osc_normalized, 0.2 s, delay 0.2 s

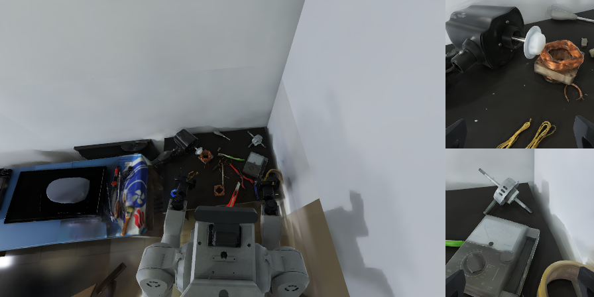R 450 -259 152, 95 -3 -32, -3 -100 0, 89. L 455 219 127, 91 -11 -41, -16 -99 -7, 85. Camera 78 16 1362, 41 -1 -91, 2 -100 2

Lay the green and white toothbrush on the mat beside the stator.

[0.000, 0.000, 0.000, 0.000, 0.000, 0.000, -0.98, 0.116, -0.285, -0.098, 0.125, 0.129, -0.340, -0.59]
